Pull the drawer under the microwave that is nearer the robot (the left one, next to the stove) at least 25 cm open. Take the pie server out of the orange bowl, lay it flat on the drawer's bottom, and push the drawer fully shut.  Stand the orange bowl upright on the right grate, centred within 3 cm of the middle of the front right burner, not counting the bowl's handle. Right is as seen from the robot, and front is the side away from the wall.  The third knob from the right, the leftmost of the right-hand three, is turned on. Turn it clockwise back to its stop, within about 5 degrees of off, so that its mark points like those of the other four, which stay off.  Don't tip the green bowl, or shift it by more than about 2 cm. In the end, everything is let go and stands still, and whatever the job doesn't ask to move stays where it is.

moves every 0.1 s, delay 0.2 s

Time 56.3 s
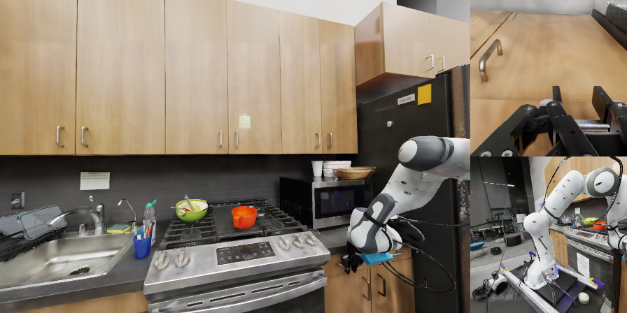C498 R645645442495597522403500477039e651499350

R495498535507501502500
R495498535507501502500
R495498535507501502500
R495498535507501502500
R497492525507501502500
R499485516507501502500
R503469494507501502500
R508454473507501502500
R506432466504501502500
R504418461500502501500
R497408467497502500500
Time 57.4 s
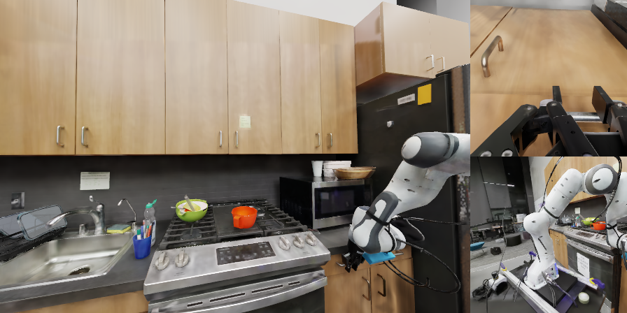C498 R645637439494596526403500477039e652493345

R492404472494502498500
R487405478493502498500
R484407482493503498500
R476416486494505499500
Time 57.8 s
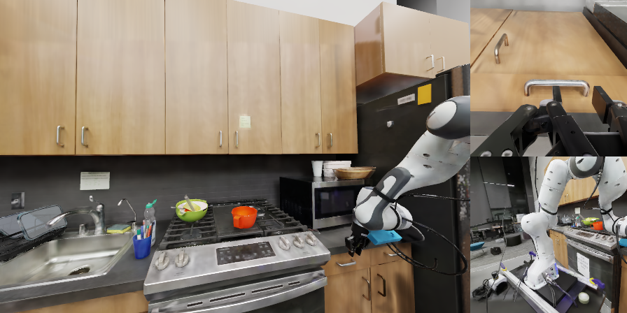C498 R643614434493597523403499477039e650478331

R471423490495507499500e445465460
R459434496496510500500e448475469
R449441502497513501500
R436449510498517502500
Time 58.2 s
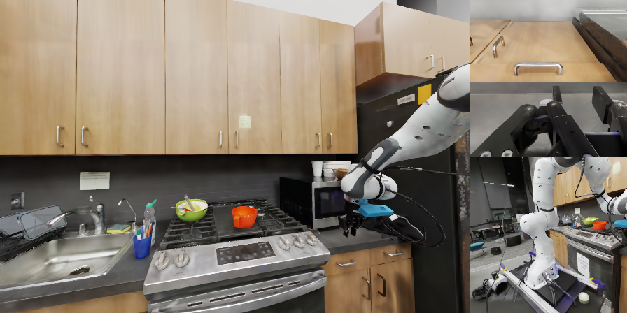C498 R635590430495599516402498480039e638465319

R427455516499520504500
R421460520500522505500
R418462523500524506500
R418463524499524506500
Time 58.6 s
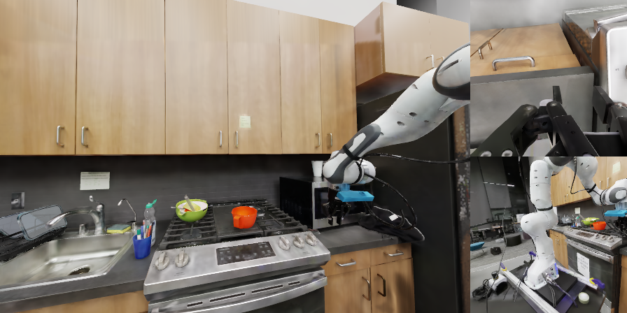C498 R615577430497599513400498492039e625461313

R418464526499524506500
R418465529499524506500
R417467531499524507500
R417469532498524507500
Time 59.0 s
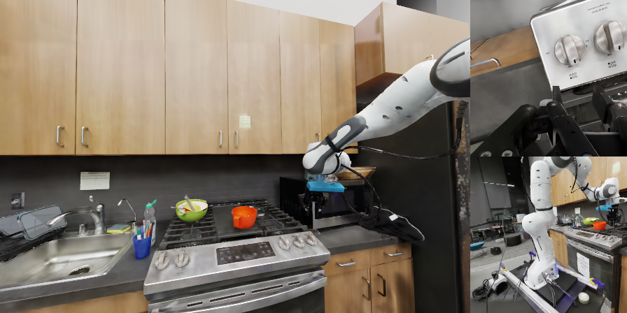C498 R586566432497599513401495514039e620462315

R417470533498524508500
R418474535497523508500e491529553
R420478536497522507500e484534556
R425488538498518506500
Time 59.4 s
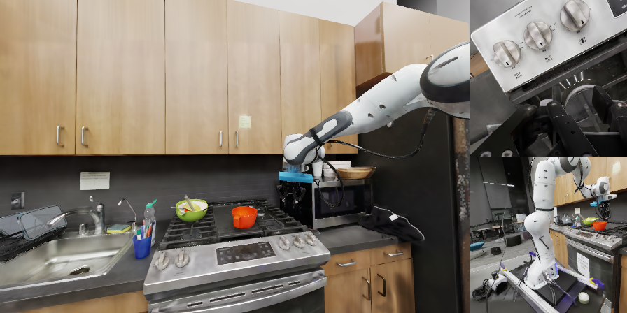C498 R560556435495599513406491533039e618465323

R428496538498514504500
R440504537498511504500
R450509537498509503500
R466510534499507503500
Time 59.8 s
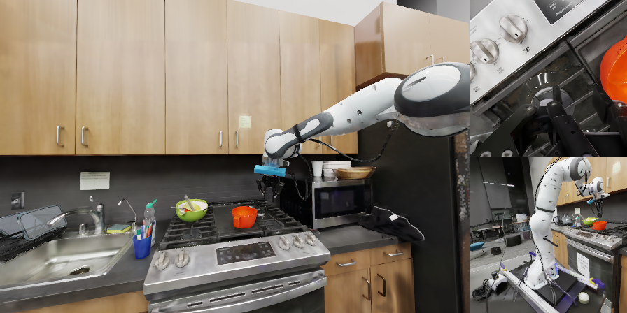C498 R540551439494599512410489542039e612471332

R478509531499507503500
R490507526499506502500
R498505522500506502500
R502504519500506501500
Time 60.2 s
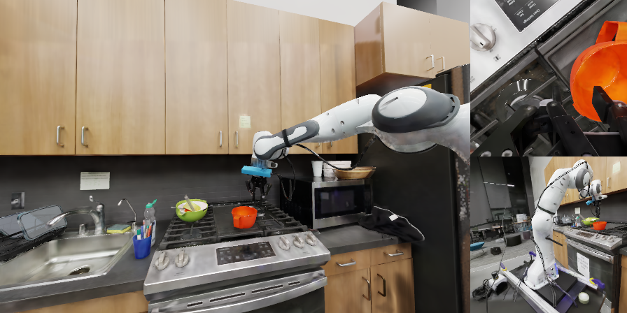C498 R528553443493599511411489543039e607479340

R503503517500506501500
R503504516500506501500
R503504516500506501500
R503505514500505501500
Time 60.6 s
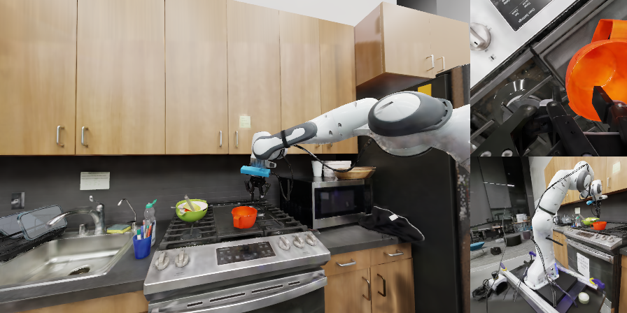C498 R527553445492599511411488544039e606481342

R502504510500503501500
R500502505
hold
R499497499
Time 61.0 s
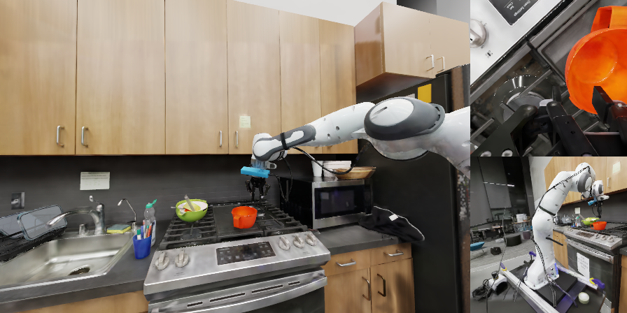C498 R528555448492599511413487548039e606483344

R500497498
R501498498
R502499498
R503499498
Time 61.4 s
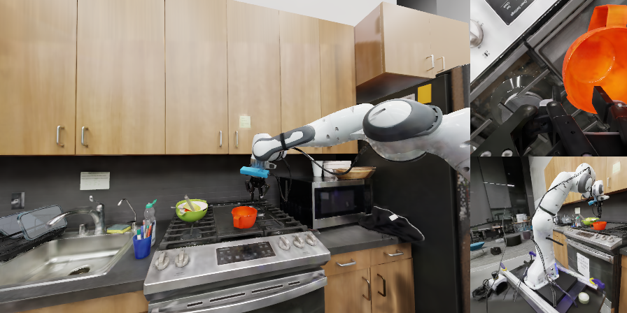C498 R527554449491599511413487548039e606484345

R503499498
R503499498
R502499498
R502500498
R502500498
R502500498
R502501498
R502501499
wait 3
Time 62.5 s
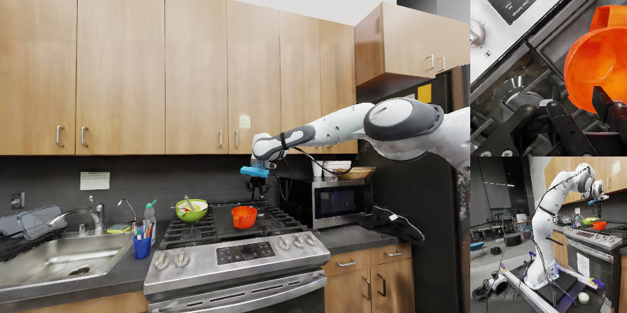C498 R528554448492599511413488548039e606483344

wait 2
R498512501500502500500
R496525502501503500500
R495538503501505500500
R493547505501505500500
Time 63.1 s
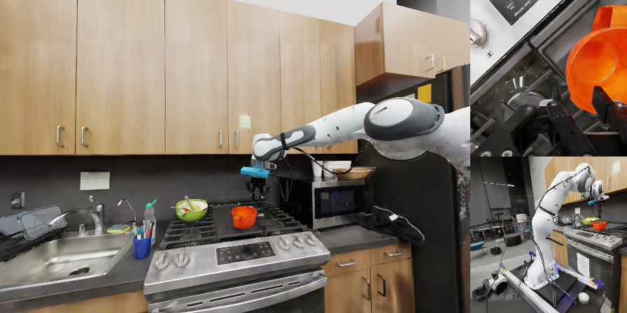C498 R528556448493599511413488549039e606483345

R492547507501504501500
R490545508501503501500
R490536508
R490528508
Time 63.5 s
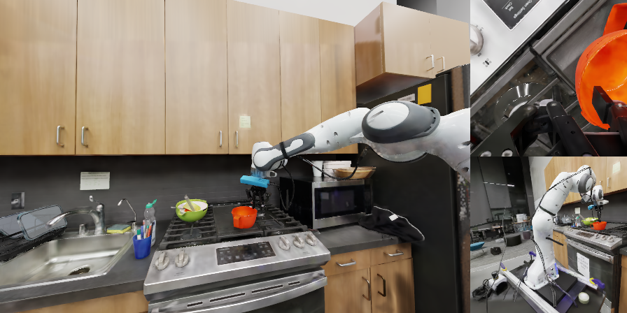C498 R528568448494599511415489551039e606485346

R490517507
R491509506
R491505506
R492503506
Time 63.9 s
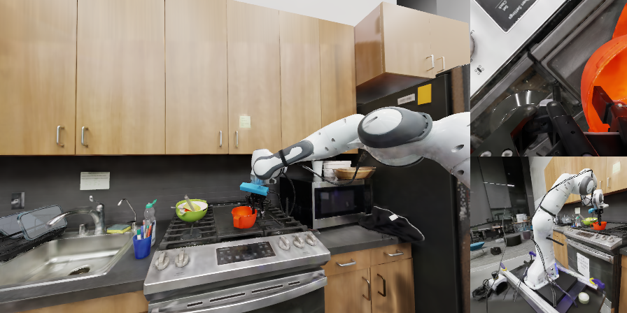C498 R528574448494599511415489552039e606487348

R492504506501501501462
R492504506501501501462
R492504505501501501465
R494503505500501501475
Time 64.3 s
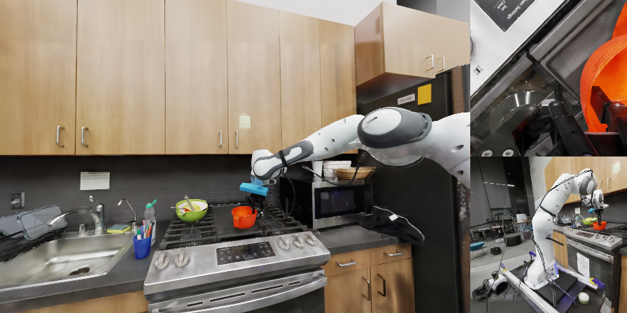C498 R528574449494599512415489552025e605488348

R496502504500501501485
R498500503500501501495
R500500502
hold
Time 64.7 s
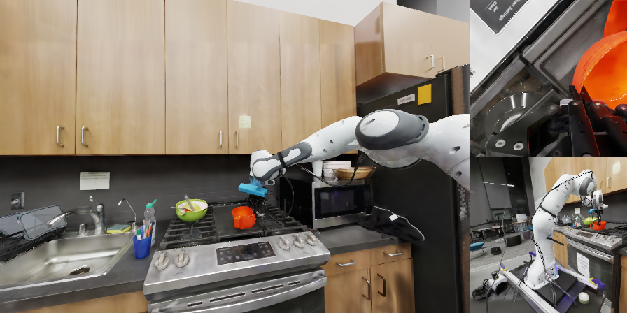C498 R526575450493599512416488553004e605488349

hold
hold
hold
hold
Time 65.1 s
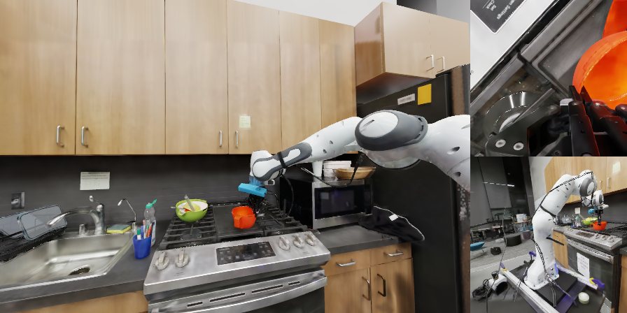C498 R526575450493599512416487553004e604489349

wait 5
R500495499
R500489499
R502477499
R503465500
R519464503
R534468505
R552477508
R563486510497497500496
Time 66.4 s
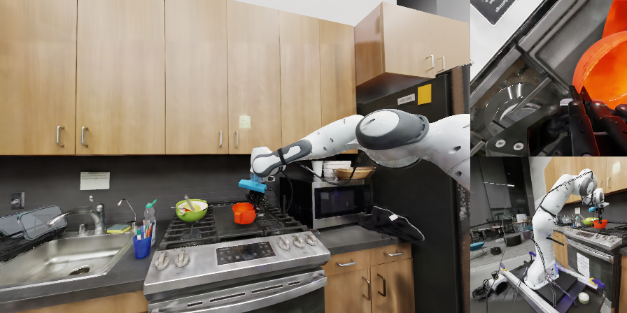C498 R529568453493599514417487554004e606488348

R569491509497497501496
R569494507497496501496
R567494506497496501496e523483488
R564493506498496501496e520484487
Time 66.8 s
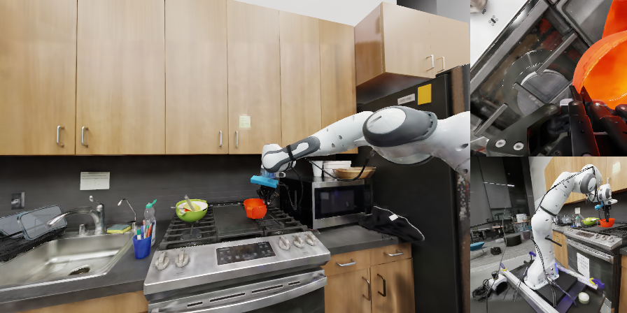C498 R546566460494599514418487555004e612486348

R555496504499497501496
R547500503500497501496
R529509498500497501496
R515516495500497501496
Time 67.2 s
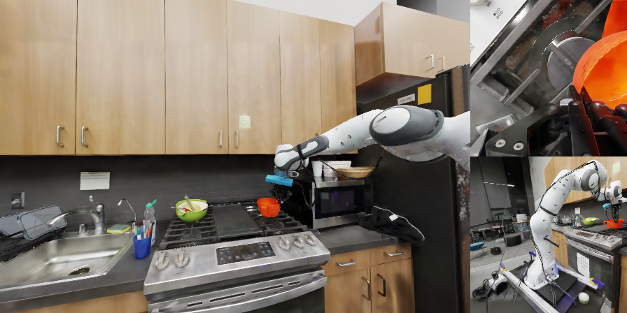C498 R567567465494599512417488555004e618485348

R504517492500497501496
R499514492500497501496
R498510493500497501496
R499506495500497501496
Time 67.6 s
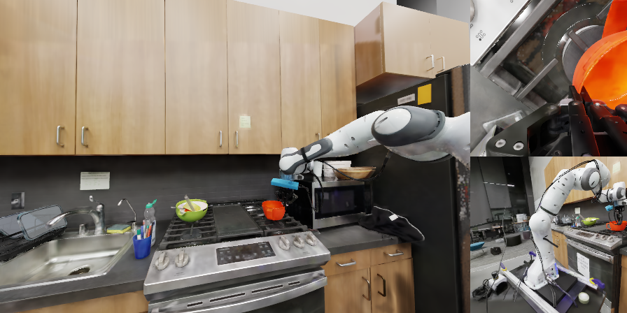C498 R571573465494599512417489555004e620485348

R500502497501497501496
R500502497
R500501496
R501501496
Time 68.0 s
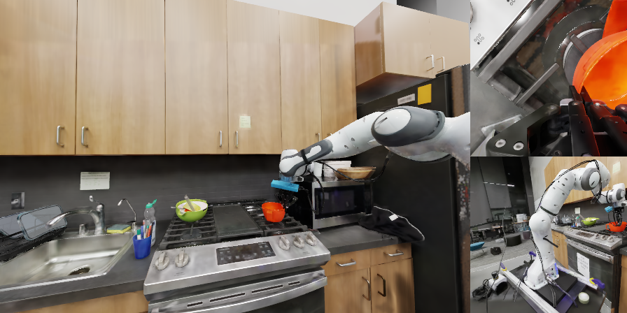C498 R571574465494599512417488555004e620485348

R501501496
R501501496
R501501495
R501501495
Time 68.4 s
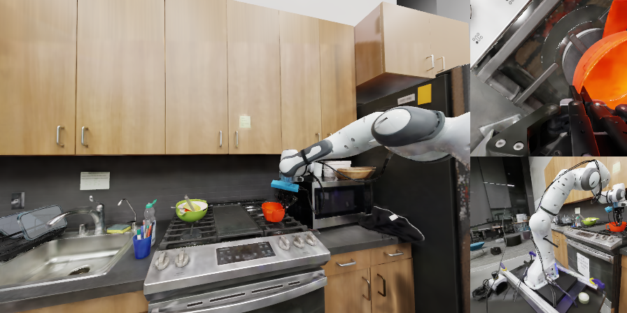C498 R570574465494599512417488554004e620485348

R501501495
R501501495
R501501495498500500531
R501501495498500500531
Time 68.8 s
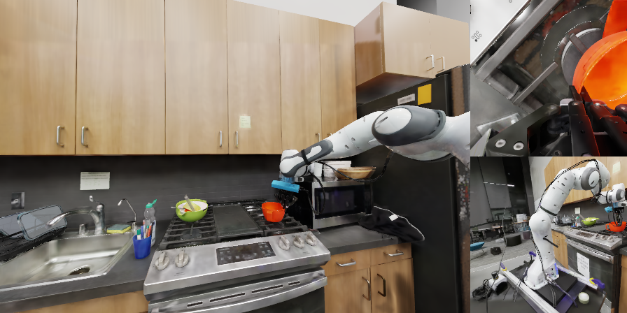C498 R570574465493599513416487553004e620484347

R501501496498500500528
R501497498499500500518
R501495500500500500509
R501495500
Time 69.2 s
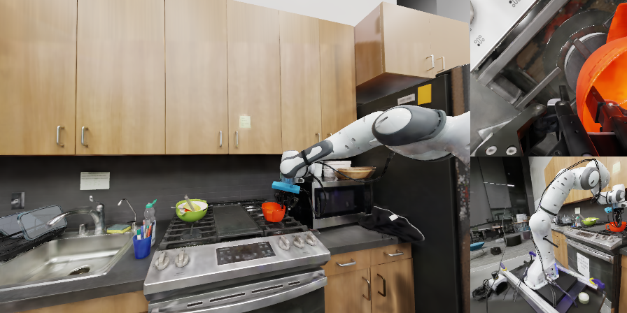C498 R571575464493599512416488553034e620484347

R500495500
R500497500
hold
hold
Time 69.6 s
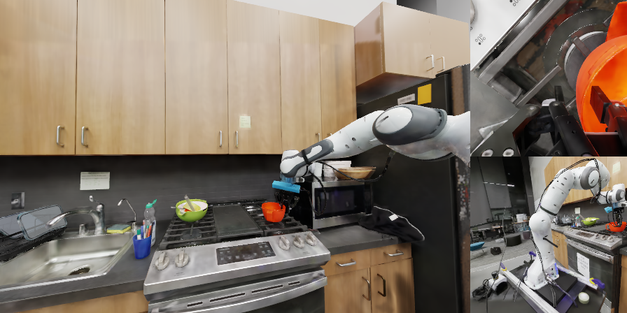C498 R571574464493599512416488553035e620484347

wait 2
R499494500
R500487499
R501472497
R502458495
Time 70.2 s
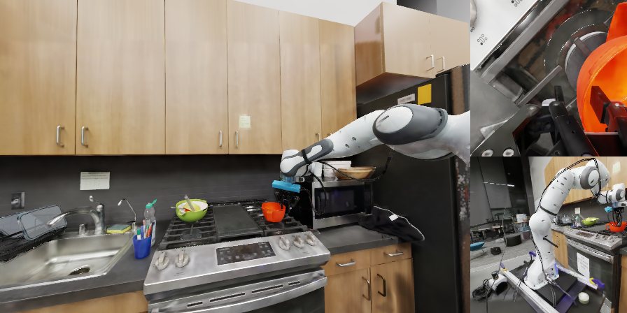C498 R571574464493599512416488553035e620483346

R505451483
R508449471
R511456461
R513465454
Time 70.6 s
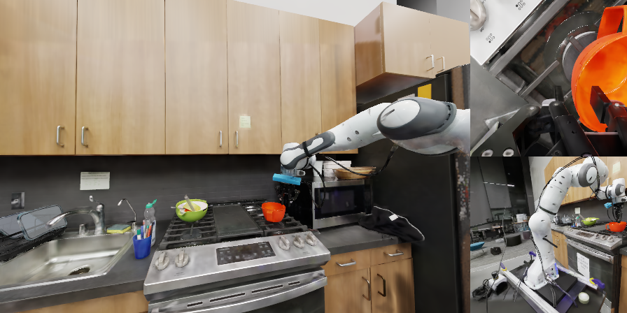C498 R571561461492599512416487553035e621478341

R513477459
R512486467
R509495479
R506500488
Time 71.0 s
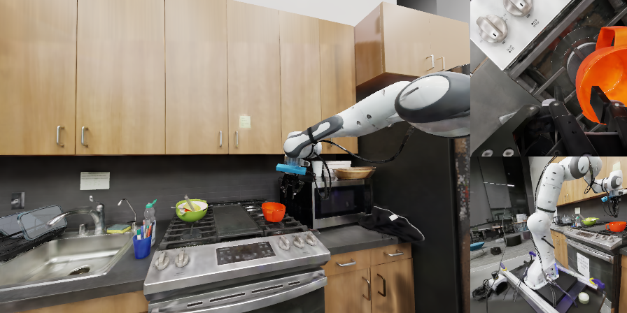C498 R573551452491599511416487552035e621471332

R503502495
R502503499
R501501501
R500500501
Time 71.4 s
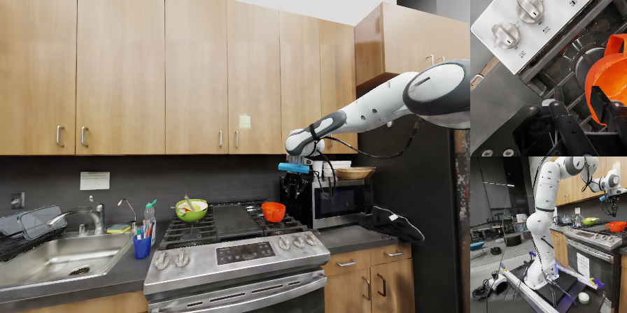C498 R575550447493599511416489553035e620468328

hold
hold
hold
hold
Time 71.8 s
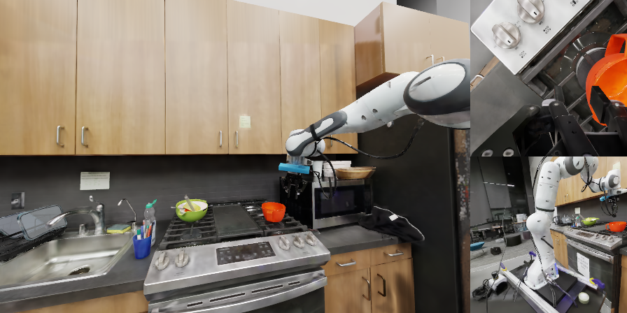C498 R575550447493599511416488553035e620468327

hold
hold
hold
hold
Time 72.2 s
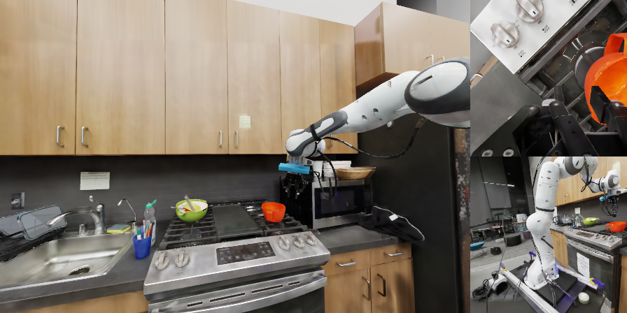C498 R575550447493599512416488553035e620467327

hold
hold
hold
hold
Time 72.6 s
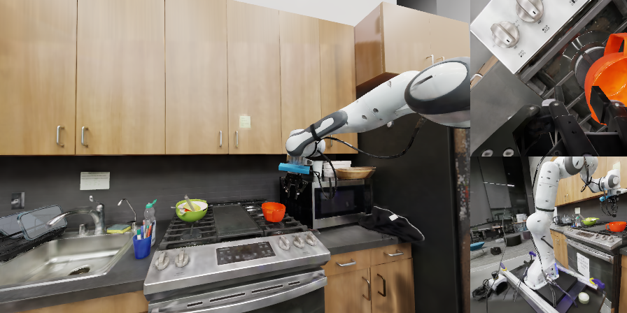C498 R575550447493599512416488553035e620467327

hold
hold
hold
hold
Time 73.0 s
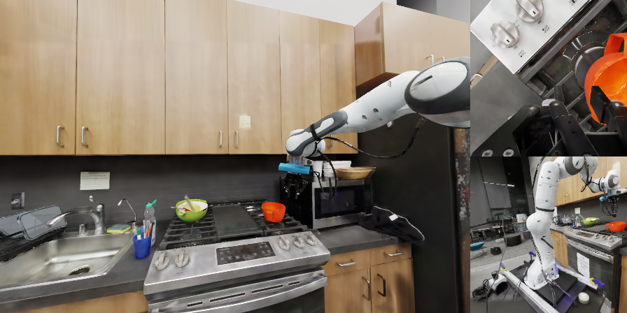C498 R575550447493599512416488553035e620467327

hold
hold
hold
hold
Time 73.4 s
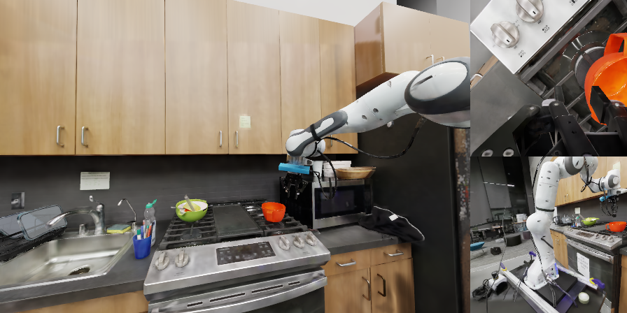C498 R575550447493599512416488553035e620467327

done
